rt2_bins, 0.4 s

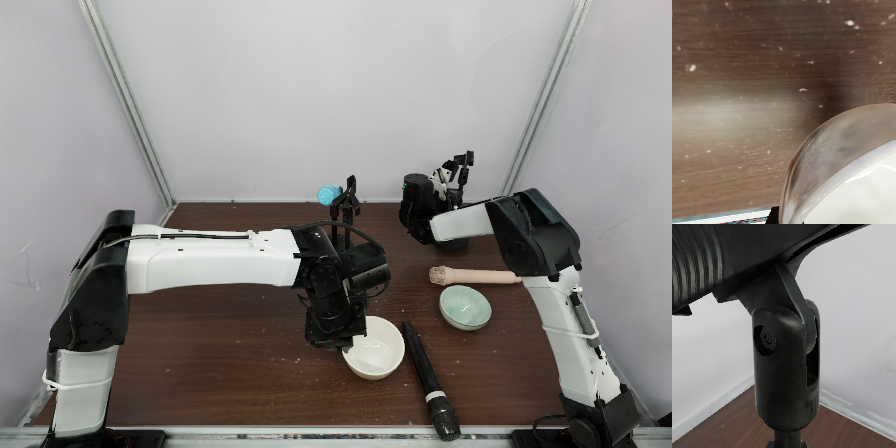R 550 -325 167, 57 -82 -2, -82 -57 8, 11. L 145 -9 96, 0 -18 -98, 1 -98 18, 5. Camera -172 6 645, 78 0 -63, 0 -100 0

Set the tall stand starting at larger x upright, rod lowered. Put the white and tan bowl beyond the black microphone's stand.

0 128 128 128 126 130 128 255 128 128 128 128 128 128 255
